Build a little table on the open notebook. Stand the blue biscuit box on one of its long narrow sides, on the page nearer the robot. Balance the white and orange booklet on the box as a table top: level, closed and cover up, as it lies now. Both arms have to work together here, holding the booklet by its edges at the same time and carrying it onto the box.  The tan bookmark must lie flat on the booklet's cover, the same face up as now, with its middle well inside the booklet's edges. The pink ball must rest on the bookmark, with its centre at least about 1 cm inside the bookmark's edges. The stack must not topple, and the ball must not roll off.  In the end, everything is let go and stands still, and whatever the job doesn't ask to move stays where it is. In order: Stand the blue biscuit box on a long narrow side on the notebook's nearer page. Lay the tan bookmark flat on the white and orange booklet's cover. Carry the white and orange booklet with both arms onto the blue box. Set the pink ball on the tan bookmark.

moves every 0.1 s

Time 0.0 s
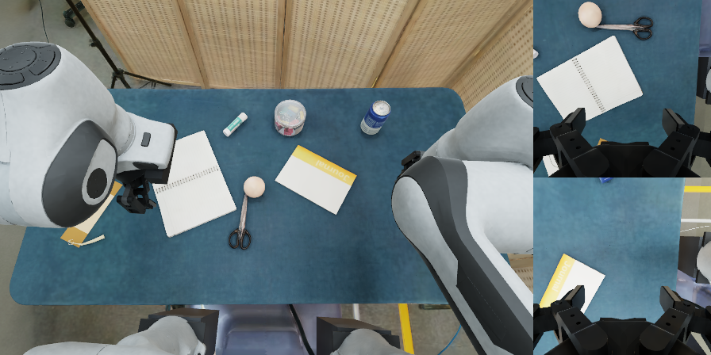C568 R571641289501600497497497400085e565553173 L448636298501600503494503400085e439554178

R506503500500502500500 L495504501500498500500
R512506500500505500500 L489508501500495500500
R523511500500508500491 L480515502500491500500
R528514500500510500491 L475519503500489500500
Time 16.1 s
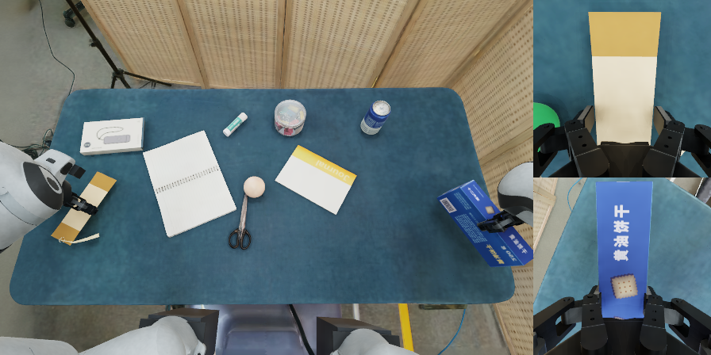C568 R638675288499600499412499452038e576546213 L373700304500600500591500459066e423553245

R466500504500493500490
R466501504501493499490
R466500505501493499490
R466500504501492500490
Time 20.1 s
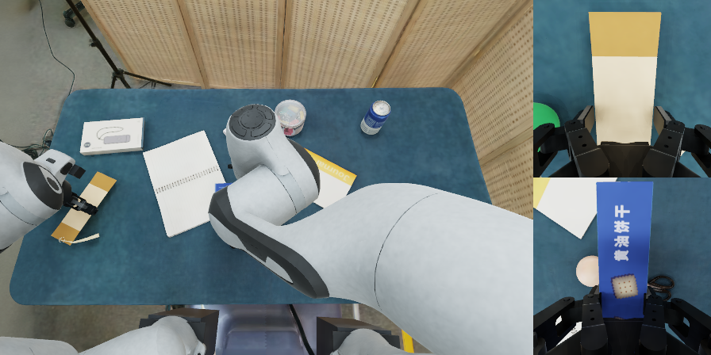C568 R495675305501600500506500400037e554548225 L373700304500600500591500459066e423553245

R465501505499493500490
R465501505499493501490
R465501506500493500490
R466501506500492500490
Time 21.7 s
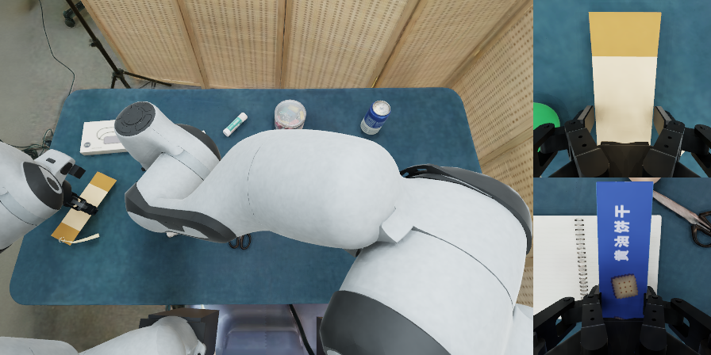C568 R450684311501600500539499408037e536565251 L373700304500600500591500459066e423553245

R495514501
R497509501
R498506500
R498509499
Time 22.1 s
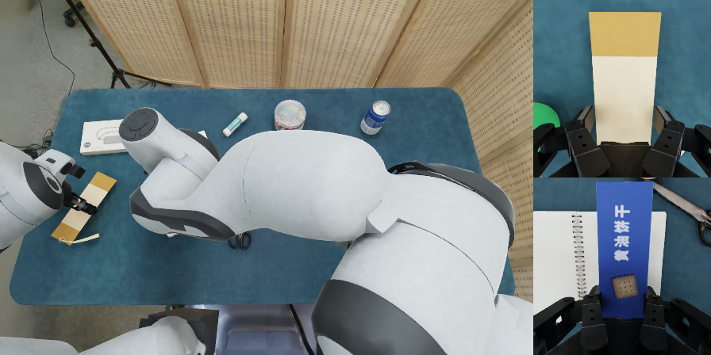C568 R450688311501600500540499408037e535567253 L373700304500600500591500459066e423553245

R498509500
R499507501
R499507500
R498508500
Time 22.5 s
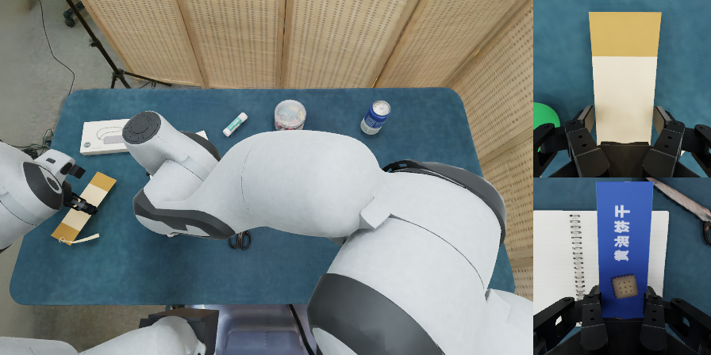C568 R450691311501600500540499408037e534568254 L373700304500600500591500459066e423553245

R498506499
R498503500
hold
hold
hold
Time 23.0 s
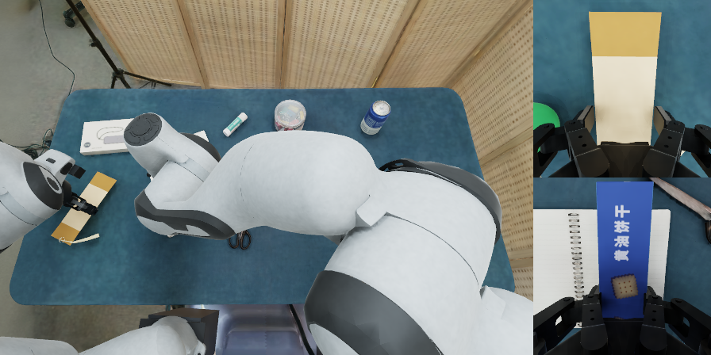C568 R450692311501600500540500408037e534568254 L373700304500600500591500459066e423553245

R499501500500500501540
R499501499500500500540
R500501499500500500540
R500501499500500500539
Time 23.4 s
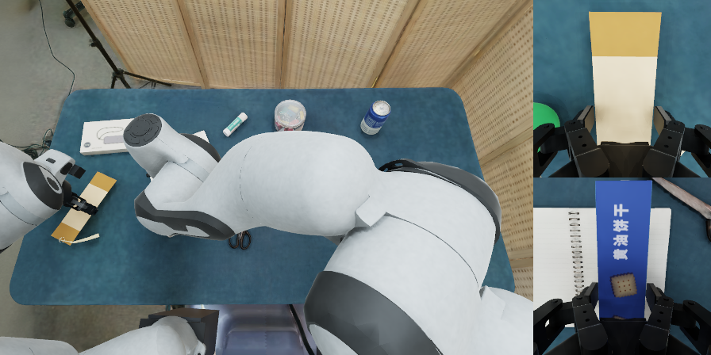C568 R449692311500600500540500408059e534568254 L373700304500600500591500459066e423553245

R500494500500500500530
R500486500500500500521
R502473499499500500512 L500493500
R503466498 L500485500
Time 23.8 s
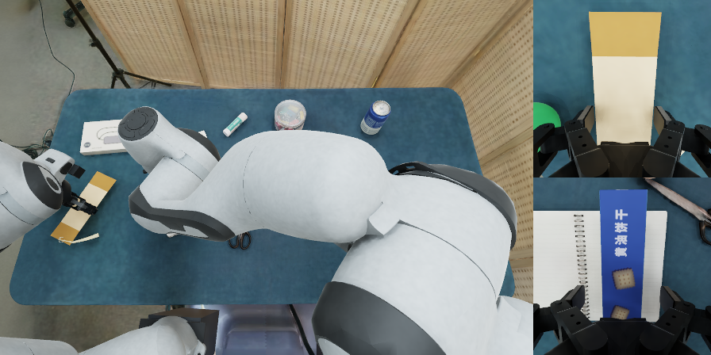C568 R450685311500600500539500408085e536565251 L372699304500600500591500459066e424553244

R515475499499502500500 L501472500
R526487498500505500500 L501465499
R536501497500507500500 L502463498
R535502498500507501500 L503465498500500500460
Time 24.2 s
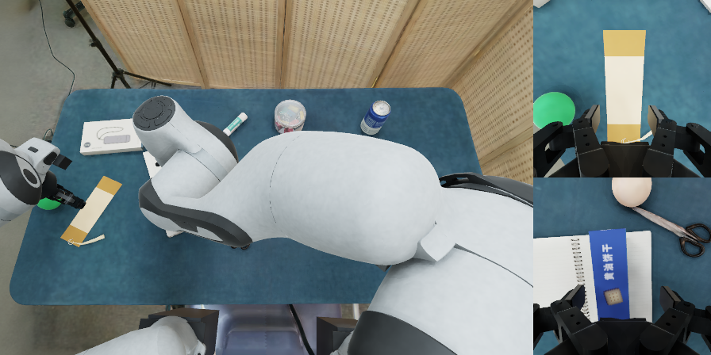C568 R461680311501600500532500405085e541560246 L373685305500600500591500459051e428549233

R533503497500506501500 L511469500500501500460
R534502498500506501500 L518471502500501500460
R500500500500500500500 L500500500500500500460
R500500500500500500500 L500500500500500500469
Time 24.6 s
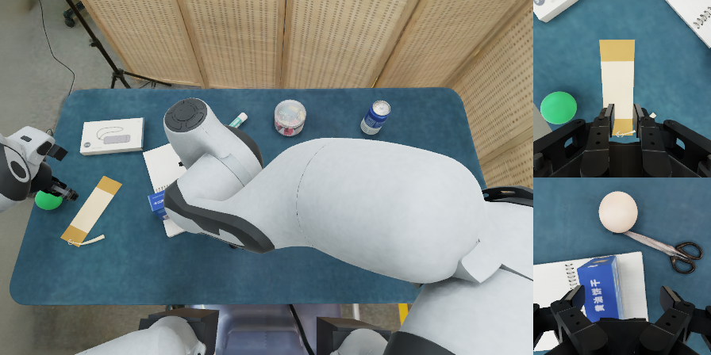C568 R468680311500600500527500404085e545556243 L375678305499600500591500459018e432546225

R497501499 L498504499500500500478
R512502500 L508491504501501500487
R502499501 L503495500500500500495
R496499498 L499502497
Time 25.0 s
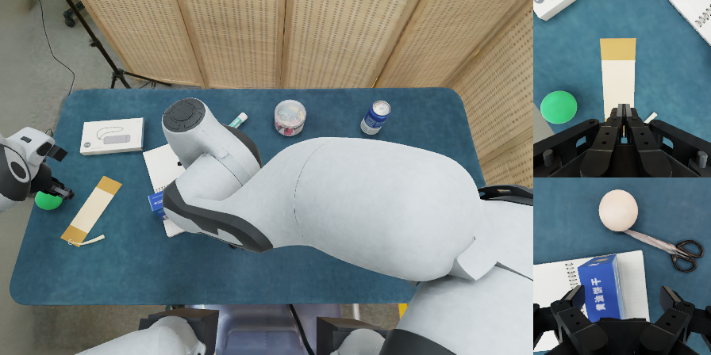C568 R469681311500600500526500404085e545557243 L376677305499600500591500458001e431547226

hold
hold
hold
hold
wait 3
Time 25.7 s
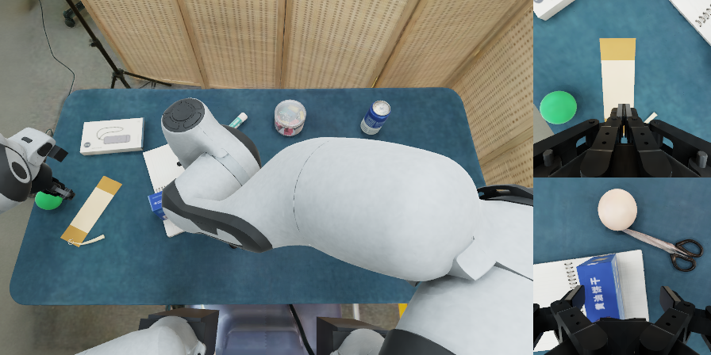C568 R469681311500600500526500403085e545557243 L376677305499600500591501458001e431547226

L499503500500500499514
L498505500500500499514
L497507500500500499530
L496507501501500500525
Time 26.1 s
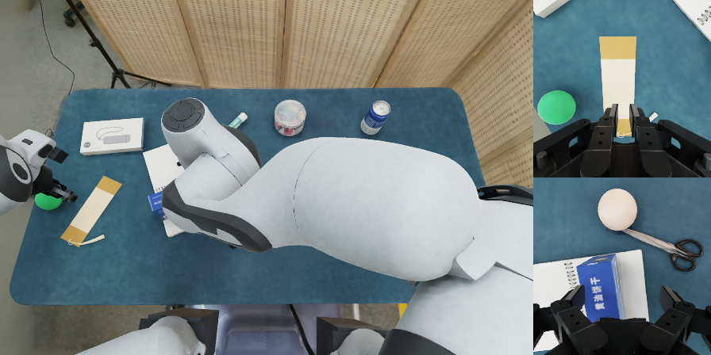C568 R469681311500600500526500403085e545557243 L375679305500600500591500458018e431547228

L497507500501500500532
L497508500500500500524
L498510500500500499532
L497510501500500499523
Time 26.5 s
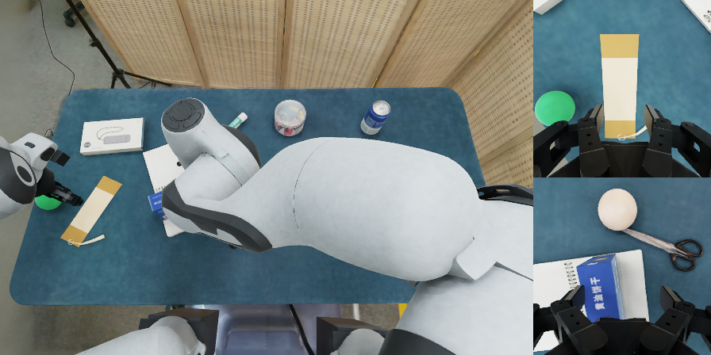C568 R469681311500600500526500404085e545557243 L375682304500600500591500459051e430548230

L496512500500500499531
L496513500500499500523
L497521501501499500522
L498525501501500500513
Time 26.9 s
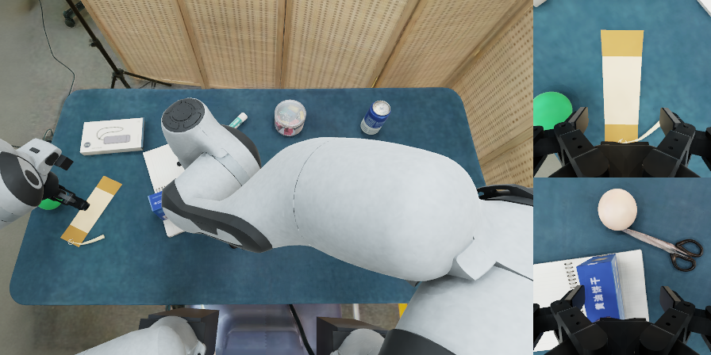C568 R469681311500600500526500404085e545557243 L373688304500600500591500460082e428549235

L500519501500501500505
L500514502
L500512503
L499516501
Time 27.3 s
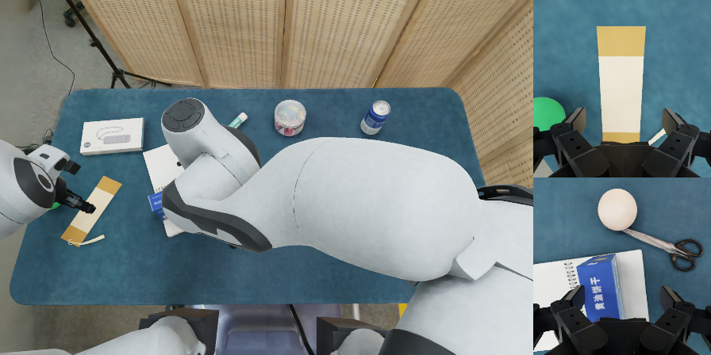C568 R469681311500600500526500404085e545557243 L374695304500600500591500459085e426551240

L499515501
L499509502
L499504501
L499505501
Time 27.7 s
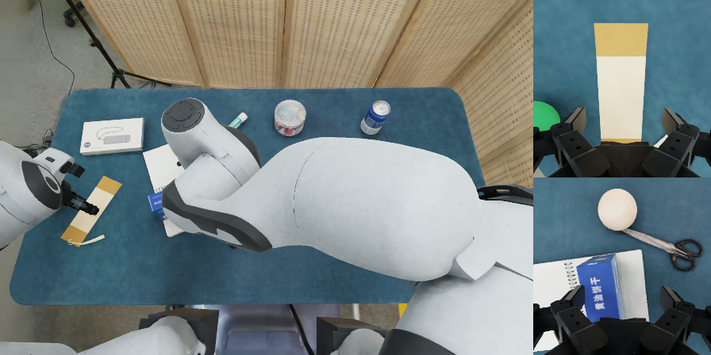C568 R469681311500600500526500404085e545557243 L373698304500600500591500459085e424552244

L499506501
L499508501
L500509501
L500506502
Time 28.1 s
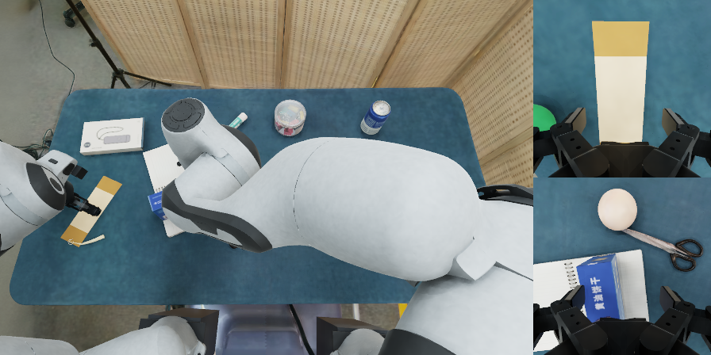C568 R469681311500600500526500404085e545557243 L374701304500600500591500459085e424553246

L499503501
L498501501
hold
hold
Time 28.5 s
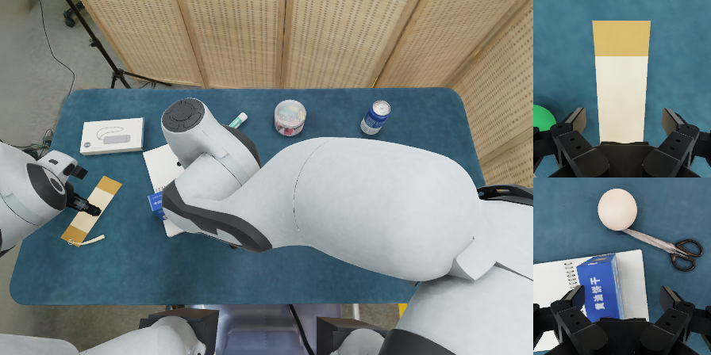C568 R469681311500600500526500404085e545557243 L373701304500600500591500459085e423554246

hold
hold
hold
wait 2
L500507500
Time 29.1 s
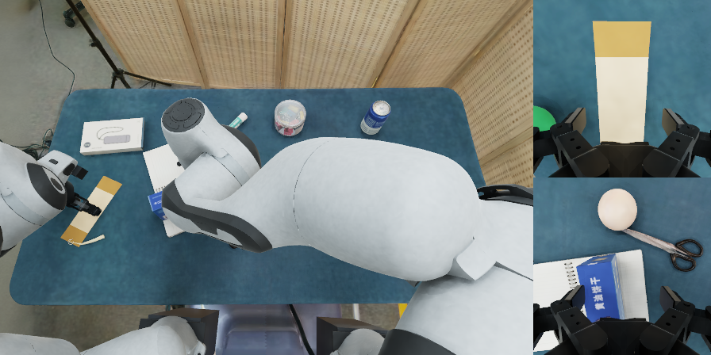C568 R469681311500600500526500404085e545557243 L373702304500600500591500459085e423554247

L499514501
L498521502
L497522502
L498515501
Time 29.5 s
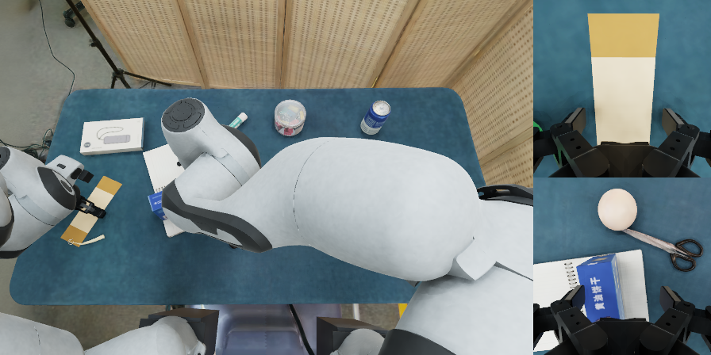C568 R469681311500600500526500404085e545557243 L373710305500600499591500459085e421558253

L499508501
L500502501501500500467
L500501501500500500467
L501501500500500499471
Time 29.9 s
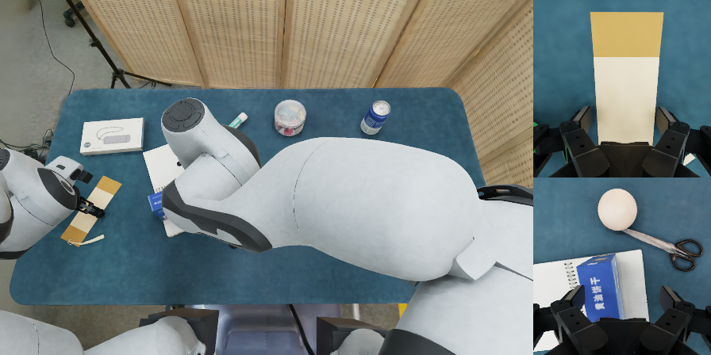C568 R469681311500600500526500404085e545557243 L372710305500600501591500459069e420558253

L500500500500500500480
L500500500500500500486
L500500500500500500486
L500500500500500500486
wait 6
L502497499
L503493498
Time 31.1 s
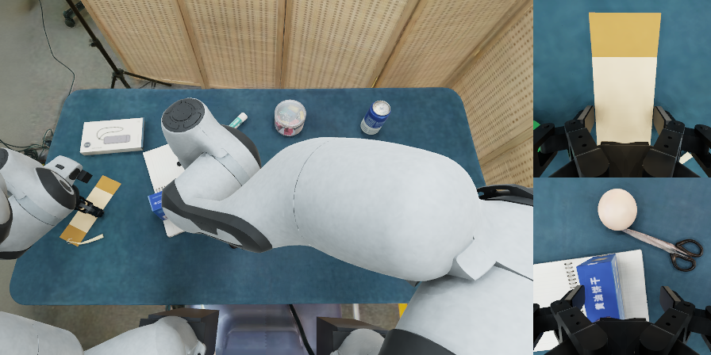C568 R469681311500600500526500404085e545557243 L372709305500600501591500459066e420558252

L503483498
L501476498
L500478498
L501485498
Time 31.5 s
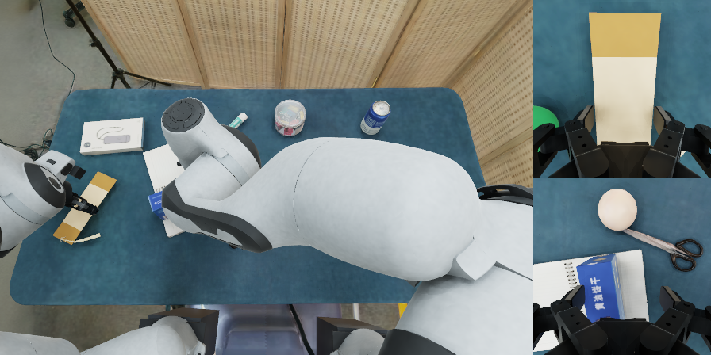C568 R469681311500600500526500404085e545557243 L372701305500600501591500459066e423554247

L501495498
L501498499
hold
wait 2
R507500499500501500500 L500491499
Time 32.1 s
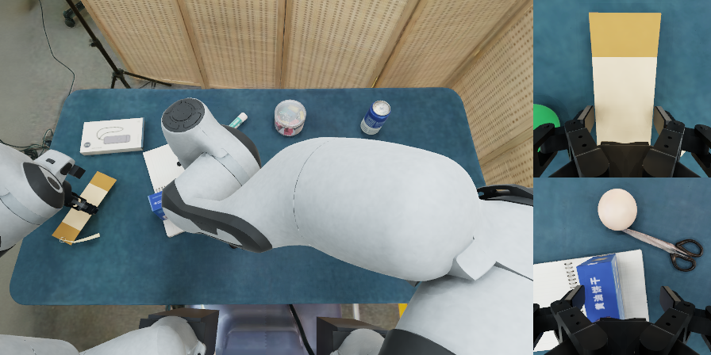C568 R469681311500600500526500403085e545556243 L373700305500600501591500459066e424553245

R514501499500503500500 L500484499
R527502499500505500500 L501472499
R533502499501506501500 L501467499
R535503499501507501500 L502464499
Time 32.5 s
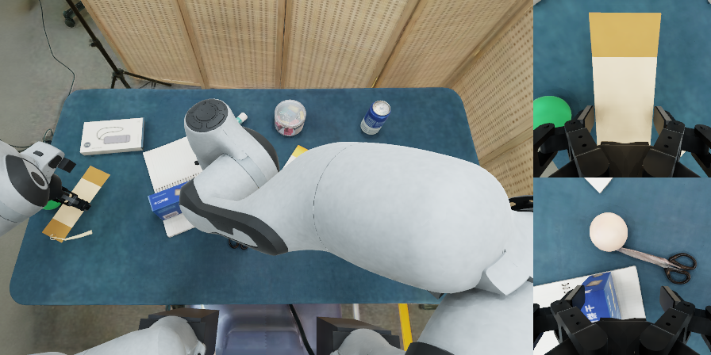C568 R480682311500600499518499402085e548554240 L373689305500600501591500459066e427550236

R534502498501507501500 L502464499
R534502498500506500500 L510468500
R534502498501506500500 L517471502
R535503499501507501500 L528482504
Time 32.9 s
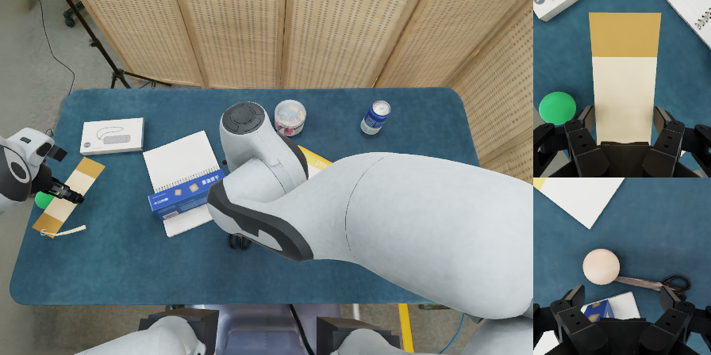C568 R494683311500600499508499400085e552551235 L378676306500600501591500459066e432546225

R534503498501507501500 L532490504500501500490
R535503498500506500500 L535499504
R534502499501506500500 L534501504
R534502499501506501500 L534501505
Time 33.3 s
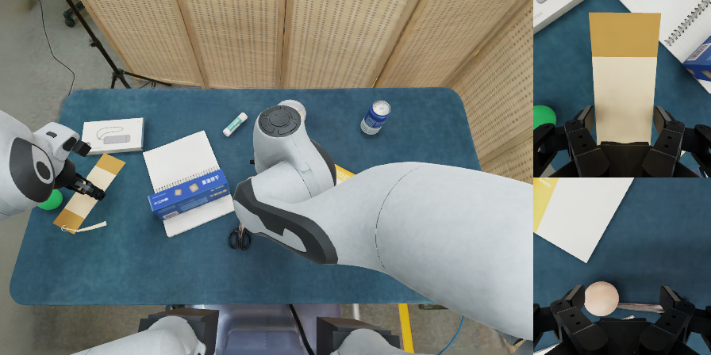C568 R509684311500600500498500400085e555549231 L392675308501600501591500458066e435546220

R535503498501506501500 L534501505500501501490
R535503498500507500500 L535501505
R533503499500507500500 L534501505
R533502499501507501500 L534502505
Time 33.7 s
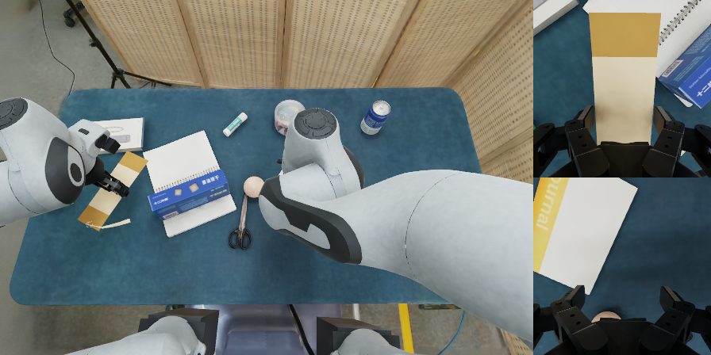C568 R523686311499600499488499401085e558548228 L406676310500600500590500457066e438545219

R534502498501506501500 L535501505500501500490
R535502497501506500500 L535501505
R534503498501506500500 L535501505
R534503499501507500500 L535501505
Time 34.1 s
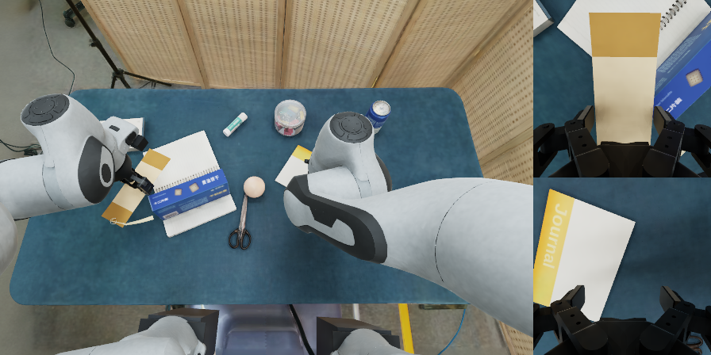C568 R537687310499600500478500402085e561547225 L421676312500600500590500456066e440545218

R535503498500507500500 L535502506501501500490
R534502499500506500500 L535501506
R533502499501506501500 L534502505
R534503498501506501500 L535502505
